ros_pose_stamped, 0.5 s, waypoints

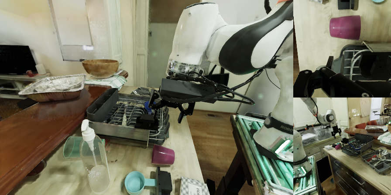R 456 255 194, 13 2 -99, 94 33 13, 85. Camera 385 610 458, 36 -82 -44, -91 -41 3
pose: {position: {x: 0.4562, y: 0.2547, z: 0.1936}, orientation: {x: 0.577, y: 0.814, z: 0.046, w: 0.047}}
gripper: {position: 0.0851}

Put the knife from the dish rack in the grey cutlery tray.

pose: {position: {x: 0.6507, y: 0.1586, z: 0.1900}, orientation: {x: 0.526, y: 0.850, z: 0.031, w: 0.021}}
gripper: {position: 0.0854}
